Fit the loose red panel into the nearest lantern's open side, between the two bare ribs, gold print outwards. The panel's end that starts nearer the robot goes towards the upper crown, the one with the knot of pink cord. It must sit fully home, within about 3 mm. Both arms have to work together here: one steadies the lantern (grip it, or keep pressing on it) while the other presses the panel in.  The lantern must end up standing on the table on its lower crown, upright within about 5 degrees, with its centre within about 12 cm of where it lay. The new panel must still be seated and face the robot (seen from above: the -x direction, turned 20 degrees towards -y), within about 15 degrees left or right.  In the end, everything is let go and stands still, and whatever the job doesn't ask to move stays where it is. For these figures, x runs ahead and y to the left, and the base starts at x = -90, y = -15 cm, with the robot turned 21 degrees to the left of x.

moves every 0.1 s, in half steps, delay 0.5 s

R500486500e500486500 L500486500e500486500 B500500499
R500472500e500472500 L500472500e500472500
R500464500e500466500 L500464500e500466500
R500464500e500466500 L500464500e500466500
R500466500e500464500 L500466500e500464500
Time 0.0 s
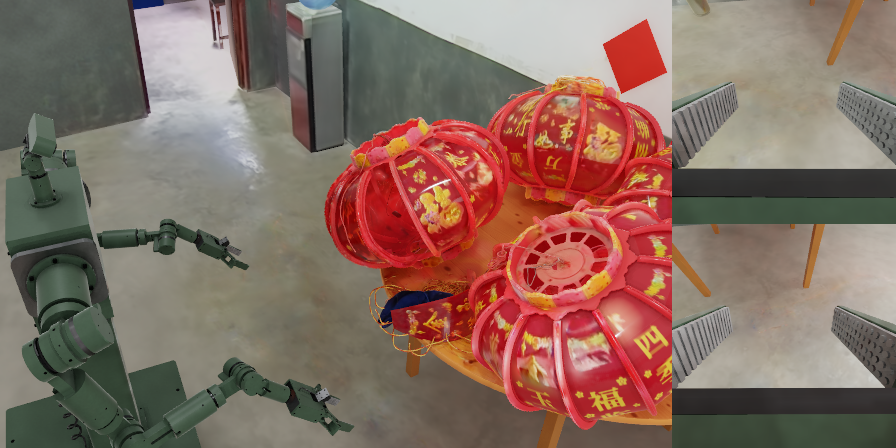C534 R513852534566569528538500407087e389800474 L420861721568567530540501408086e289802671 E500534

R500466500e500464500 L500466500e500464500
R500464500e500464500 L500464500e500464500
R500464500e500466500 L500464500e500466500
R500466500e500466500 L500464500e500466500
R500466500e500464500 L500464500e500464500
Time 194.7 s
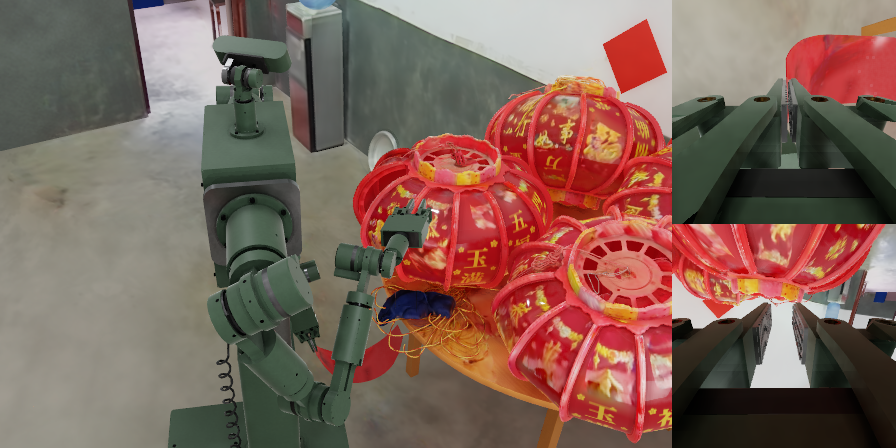C534 R557708585528518594404515526020e503739452 L485904649523597510594475522001e455745645 E562560

B500495521
B500495521
B500495521
B500495521
B501495521
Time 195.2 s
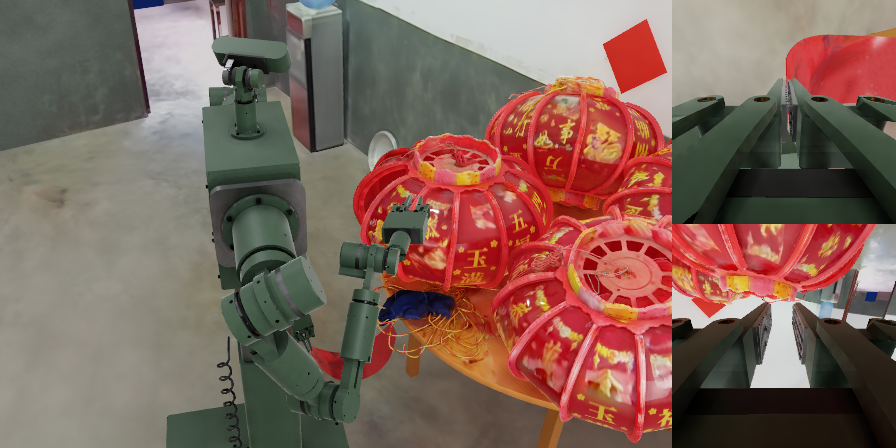C534 R555708589523518596403515520020e508739453 L480904650523597511593475527001e450745643 E562560

B501495521
B501494521
B501494521
B501495521
B501495521
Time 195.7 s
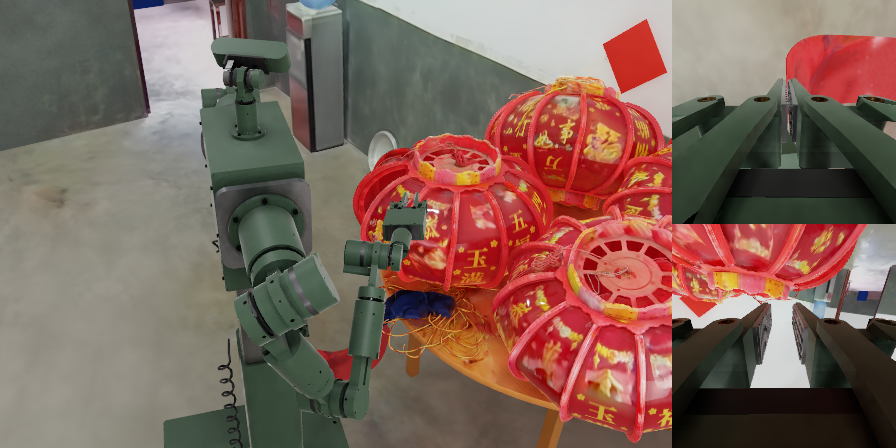C534 R553708593519518597402515516020e512739454 L476904650522597512592475531001e446745642 E562560

B501495521
B501495521
B501495521
B501495521
B501495521
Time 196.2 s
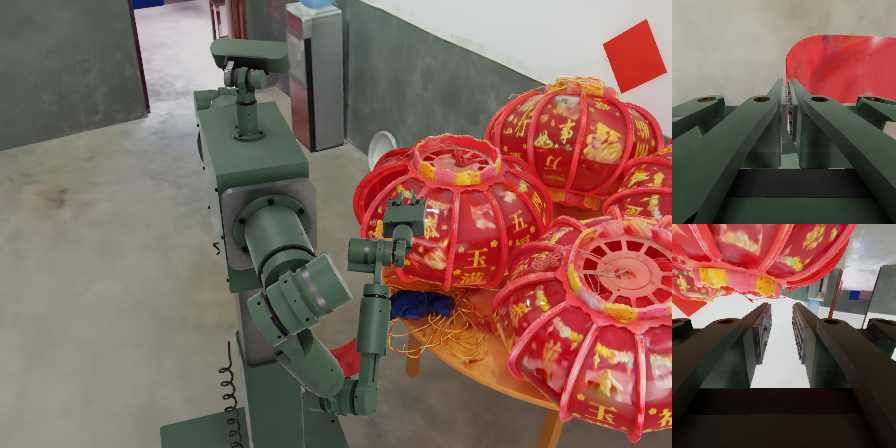C534 R551708597513518597402515511020e517739456 L470904649522597513590475536001e441745640 E562560

B502495521
B502495521
B502495521
B502495521
B502495521
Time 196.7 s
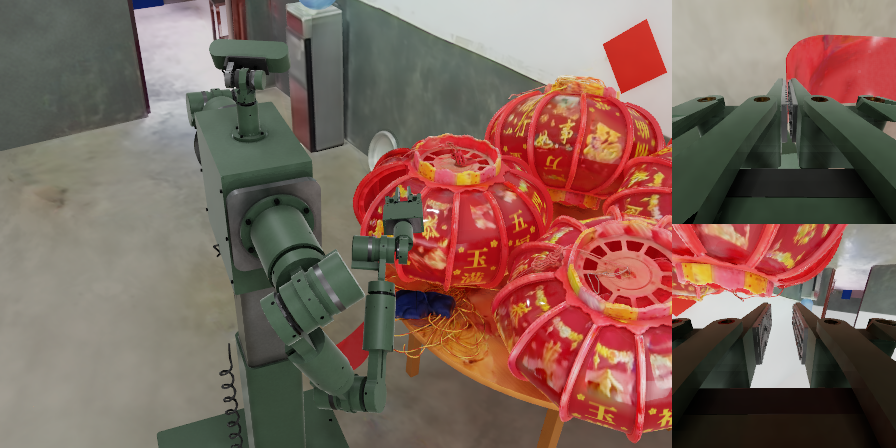C534 R549708600509518598401515506020e522739459 L465904649521597514588475541001e437745638 E562560

B502495521
B502495521
B502495521
B502495521
B502495521
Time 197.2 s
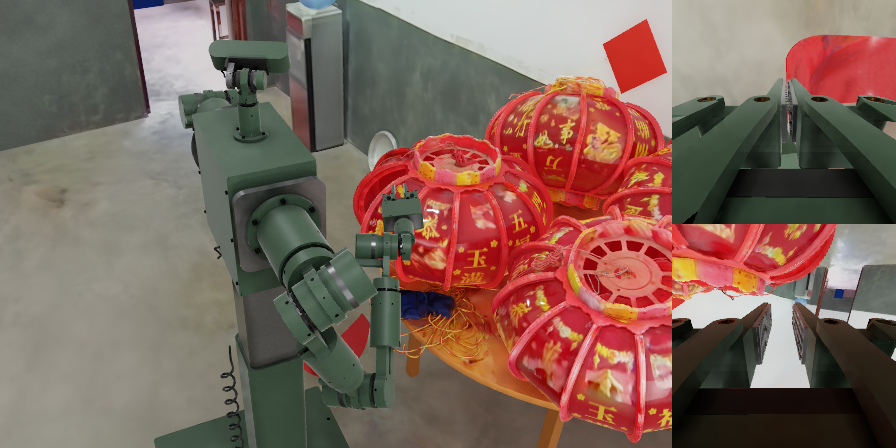C534 R546708603504518598401515502020e526739461 L461904648520597515586475544001e433745637 E562560

B502495521
B501495521
B501495521
B502495521
B502495521
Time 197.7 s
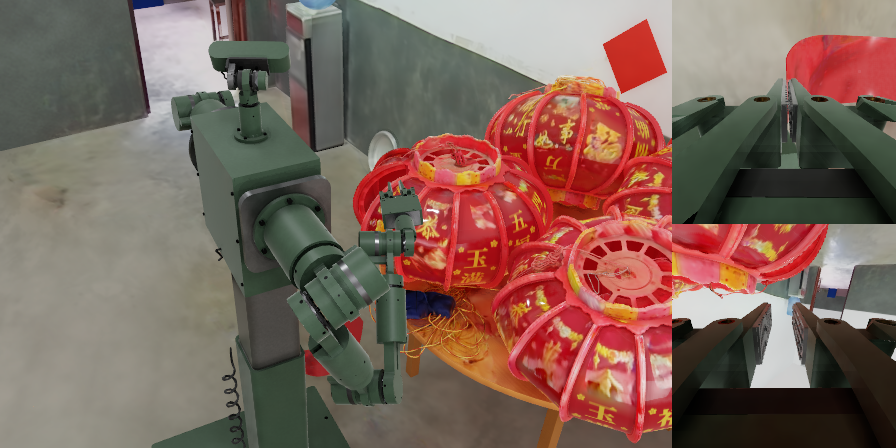C534 R543708607499518598401515496020e531739463 L456904648519597516584475549001e428745634 E562560

B502494521
B502494521
B502494521
B502495521
B502495521
